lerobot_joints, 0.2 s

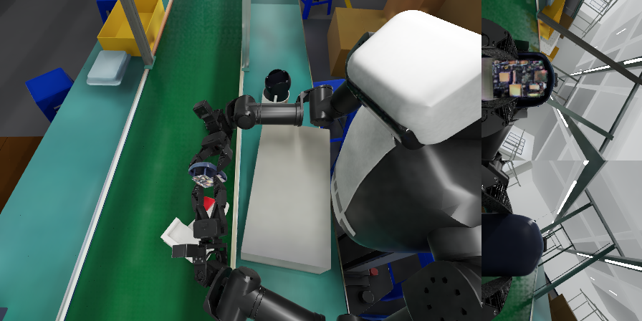R joints -10 -20 3 -85 -39 28 82, 426 -89 283, 13 96 23, 87 1 -50, 84. L joints -13 17 -25 -86 46 18 -59, 419 -80 271, 13 -96 23, -86 0 50, 47. Camera 311 245 922, 2 -52 -85, -100 -3 0
{"right_j1.pos": -10.3, "right_j2.pos": -20.5, "right_j3.pos": 2.5, "right_j4.pos": -84.8, "right_j5.pos": -38.9, "right_j6.pos": 28.1, "right_j7.pos": 82.4, "right_grip.pos": 90, "left_j1.pos": -13.4, "left_j2.pos": 17.5, "left_j3.pos": -25.4, "left_j4.pos": -86.1, "left_j5.pos": 46.0, "left_j6.pos": 18.0, "left_j7.pos": -59.0, "left_grip.pos": 51}

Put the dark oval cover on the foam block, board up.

{"right_j1.pos": -10.4, "right_j2.pos": -20.4, "right_j3.pos": 2.6, "right_j4.pos": -84.5, "right_j5.pos": -38.9, "right_j6.pos": 27.9, "right_j7.pos": 82.4, "right_grip.pos": 100, "left_j1.pos": -13.4, "left_j2.pos": 17.5, "left_j3.pos": -25.4, "left_j4.pos": -86.1, "left_j5.pos": 46.0, "left_j6.pos": 18.1, "left_j7.pos": -59.1, "left_grip.pos": 4}
